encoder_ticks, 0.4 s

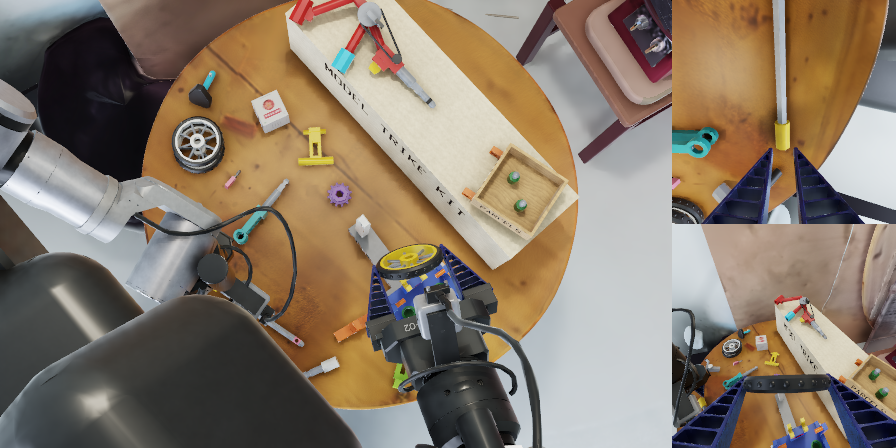R joints -27 -60 63 -118 -36 7 -85, 307 -6 318, 38 83 -40, 91 -42 -1, 80. L joints -15 41 -72 -94 21 58 96, 107 190 35, -3 -4 -100, -97 -24 3, 23. Camera 166 -33 1312, 11 12 -99, 74 -67 0
1738,1365,2765,708,1633,2129,1077,80,1873,2511,1226,983,2282,2707,3137,23

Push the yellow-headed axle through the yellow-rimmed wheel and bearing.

1738,1365,2765,708,1633,2129,1077,40,1866,2492,1223,1029,2298,2684,3153,22
